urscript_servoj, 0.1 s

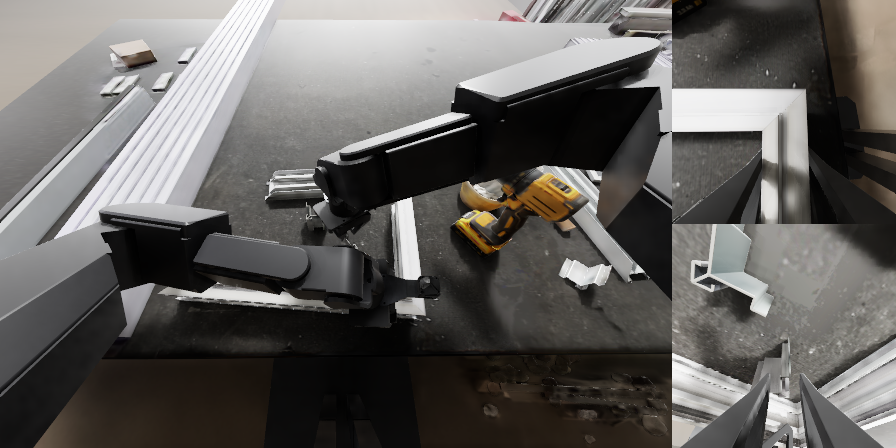R joints -76 10 105 -108 -102 -67 66, 430 -1 71, -12 -7 -99, 52 -86 0, 29. L joints 46 -20 -95 123 45 6 -62, 287 -77 59, -6 -54 -84, -100 10 1, 37. Torso joints 16. Base. Camera 218 23 481, 50 0 -87, -1 -100 0
servoj([-1.3334, 0.1759, 1.8336, -1.8836, -1.7725, -1.1756, 1.1476]) # right
rq_move(182) # right
servoj([0.8040, -0.3562, -1.6572, 2.1388, 0.7787, 0.1106, -1.0890]) # left
rq_move(161) # left
set_torso([0.016])
set_base([0.000, 0.000, 0.0000])

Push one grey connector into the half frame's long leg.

servoj([-1.3123, 0.1749, 1.8445, -1.8642, -1.7657, -1.1646, 1.1368]) # right
rq_move(177) # right
servoj([0.8018, -0.3612, -1.6619, 2.1320, 0.7780, 0.1045, -1.0836]) # left
rq_move(183) # left
set_base([0.000, 0.000, -0.0003])
